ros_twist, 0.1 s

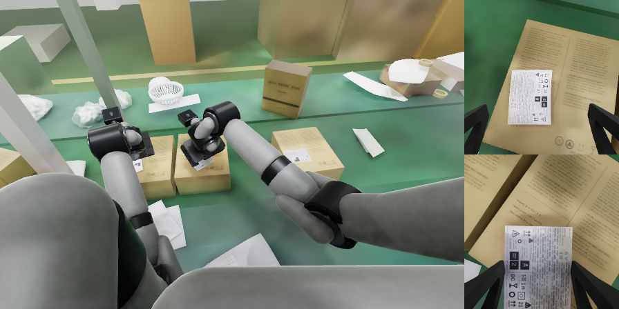R 552 166 141, 40 33 -86, 63 -77 0, 61. L 539 364 172, 63 27 -72, 40 -92 0, 90. Base. Camera 63 59 640, 70 1 -71, 0 -100 -1

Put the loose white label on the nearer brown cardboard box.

right_twist: {linear: {x: 0.025, y: 0.024, z: 0.009}, angular: {x: 0.01, y: -0.01, z: -0.04}}
right_gripper: {position: 0.058}
left_twist: {linear: {x: 0.000, y: 0.000, z: 0.000}, angular: {x: 0.00, y: 0.00, z: 0.00}}
left_gripper: {position: 0.090}
cmd_vel: {linear: {x: 0.000, y: 0.000}, angular: {z: 0.00}}
